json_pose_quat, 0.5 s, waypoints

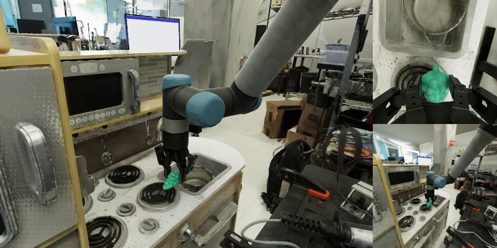R 646 -37 72, 0 0 -100, -98 -21 0, 40. Camera 225 394 466, 62 -70 -35, -74 -67 3
{"arm": {"position": [0.646, -0.037, 0.072], "rotation": [0.000, 0.777, -0.629, 0.003], "gripper": 0.040}}

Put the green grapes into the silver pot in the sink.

{"arm": {"position": [0.672, -0.118, 0.060], "rotation": [0.001, 0.952, -0.307, 0.000], "gripper": 0.028}}
